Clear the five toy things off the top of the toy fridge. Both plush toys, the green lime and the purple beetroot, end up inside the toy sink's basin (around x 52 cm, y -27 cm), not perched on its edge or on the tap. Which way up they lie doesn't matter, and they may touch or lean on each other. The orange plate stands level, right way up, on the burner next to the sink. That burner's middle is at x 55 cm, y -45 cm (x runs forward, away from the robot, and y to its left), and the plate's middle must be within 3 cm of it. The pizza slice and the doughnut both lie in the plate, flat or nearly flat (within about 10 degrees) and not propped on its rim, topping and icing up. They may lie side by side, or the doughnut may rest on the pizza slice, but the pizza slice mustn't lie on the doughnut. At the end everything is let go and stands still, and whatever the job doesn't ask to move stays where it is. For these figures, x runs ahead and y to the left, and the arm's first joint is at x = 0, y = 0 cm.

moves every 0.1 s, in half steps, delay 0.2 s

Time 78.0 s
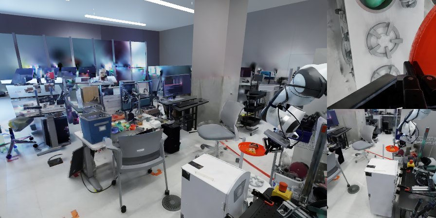C515 R668649514477594526440466572002e649516412

R509574533
R509578533502504499497
R510580535502506499497
R509588537502506499497
R510572535
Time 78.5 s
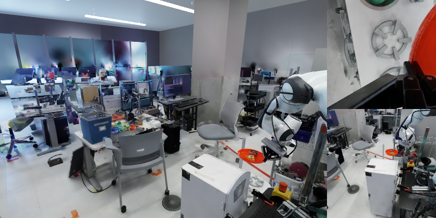C515 R669664516478594527444465575002e647524423

R510578535503504498497
R508582536503506498497
R508590539504508499497
R507574534
R508578536503504498497
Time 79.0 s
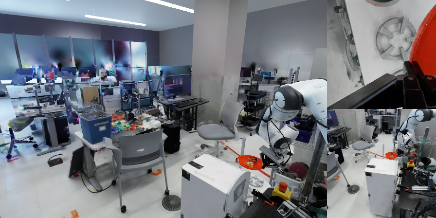C515 R670679518480594528448466578002e646534432

R509580537503504498497
R506588540504506499497
R507574537
R508580536504504499497
R508584536504504499497
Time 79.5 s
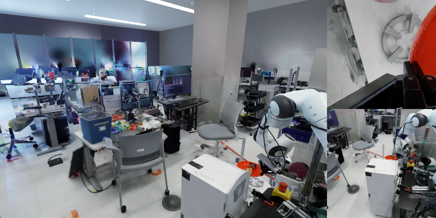C515 R670694520481594529452466581003e647546439

R508590539504504499497
R507598537503504498497
R507602534
R506592533503502498497
R506592533
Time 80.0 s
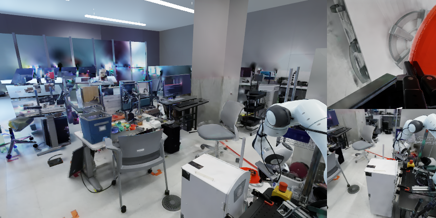C515 R671712522482594529456466583003e648560445

R506590533
R504576534506500498497
R504568529506500498497
R502558528506498498497
R502550528506498498497
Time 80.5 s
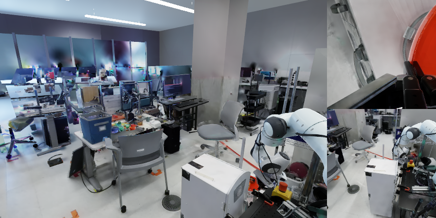C515 R672727523483594529457466584003e650574448

R502542528504496499497
R501532526
R502526523
R501522522
R499520520
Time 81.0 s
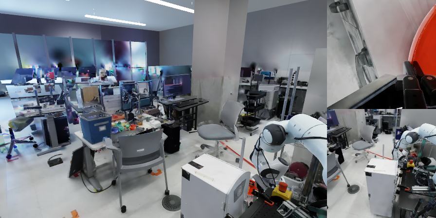C515 R672734524483594530457466584003e650581449

R499518520
R498518518
R498514518
R498510518
R498504518
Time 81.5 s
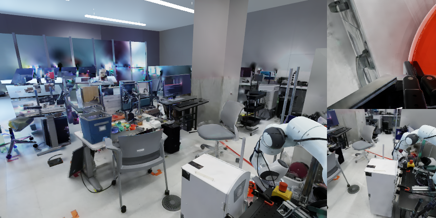C515 R672737524483594530457466583003e651585449

R500500517
R500498517
R500498517
R500498514
R499500508
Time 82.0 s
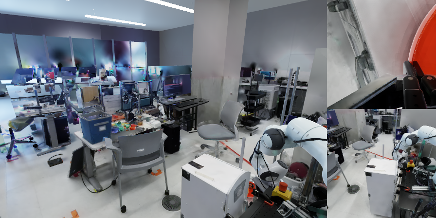C515 R672738525483594531457465583003e651586449

hold
hold
hold
hold
hold
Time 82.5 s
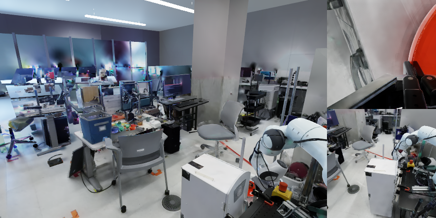C515 R672738526483593531456464583003e651587449

hold
R502498499500500500519
R502498499500500500519
R502498499500500500518
R499498498500500500508
R499498498
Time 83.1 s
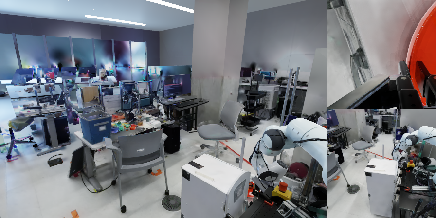C515 R672738526483593531456464582022e651587449

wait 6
R503482493
R506462488
R505432487497498500500
R504404488496494498500
R494378499491486494500
R487364506484480492500
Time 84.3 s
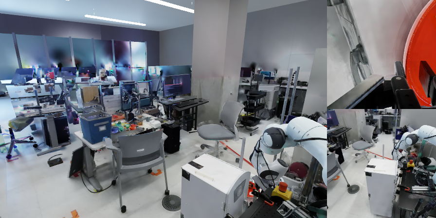C515 R673731527484593532454465581022e650580449

R478360511480478489500
R470362509477480492500
R472380502477482492500
R478398496478486493500
R488434486482494495500
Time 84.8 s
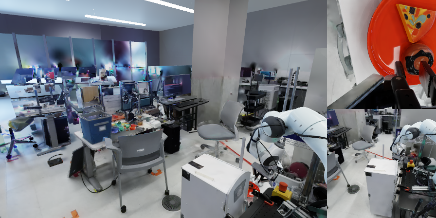C515 R670709534486596524440472575022e645567447

R497466478486500498500
R502488474487502499500
R502498474490504500500
R501498480490504500500
R498496484493504500500
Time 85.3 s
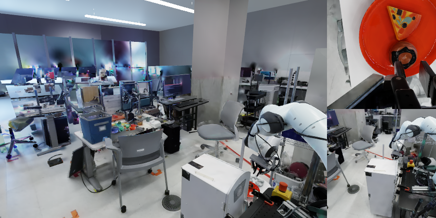C515 R669701534487597519436477573022e641561444

R497494490493504500500
R495494493
R497494495
R497496500
hold
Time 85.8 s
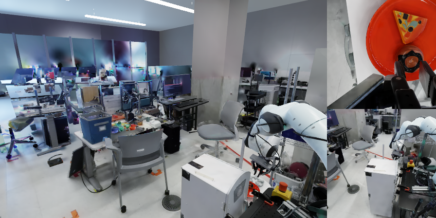C515 R669701533487598516437480575022e640560444

hold
hold
hold
hold
hold
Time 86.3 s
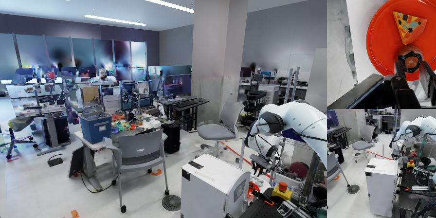C515 R669700533487598516437480575022e640560444

hold
hold
hold
hold
hold
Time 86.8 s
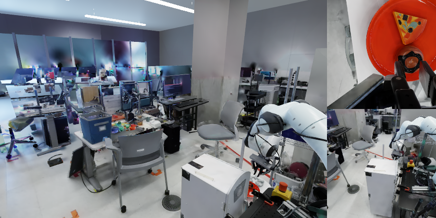C515 R669700533487598516437480575022e640560444

hold
hold
hold
hold
hold
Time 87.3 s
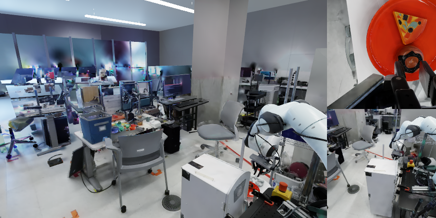C515 R669700533487598516437480575022e640560444

done
